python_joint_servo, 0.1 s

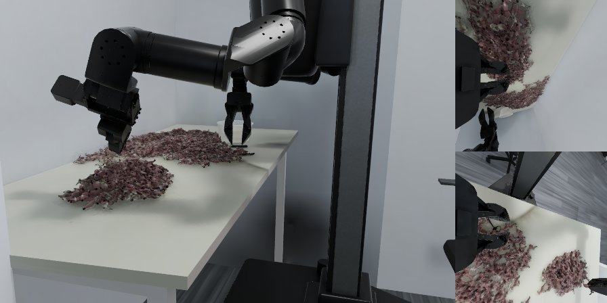R joints 25 -32 26 -138 45 28 79, 162 -65 60, -9 50 -86, 98 17 0, 28. L joints 9 37 26 -101 46 81 -48, 355 314 108, 39 -74 -55, -15 -64 76, 10. Camera -164 1203 304, 26 -94 -21, -96 -27 1
right.servo_j([0.429, -0.564, 0.446, -2.408, 0.791, 0.497, 1.386])
right.gripper.move(0.028)
left.servo_j([0.161, 0.651, 0.450, -1.763, 0.806, 1.407, -0.832])
left.gripper.move(0.010)

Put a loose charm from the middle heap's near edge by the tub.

right.servo_j([0.429, -0.568, 0.444, -2.407, 0.794, 0.508, 1.392])
right.gripper.move(0.029)
left.servo_j([0.152, 0.676, 0.436, -1.735, 0.826, 1.396, -0.817])
left.gripper.move(0.000)
